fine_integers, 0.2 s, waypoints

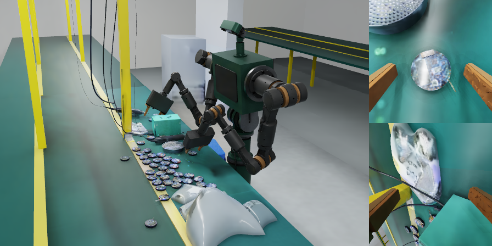R 353 -428 82, 55 0 -83, -83 2 -55, 72. L 251 -2 27, 6 -55 -83, -99 -11 1, 66. Camera 921 1670 832, -33 -88 -34, -94 35 0
35260,-42798,8158,-18691,19021,-5683,7190,25095,-236,2725,20015,-17895,5960,6570

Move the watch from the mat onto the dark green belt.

35205,-42992,8168,-18687,19019,-5692,7171,25095,-236,2325,19889,-18043,5908,6581
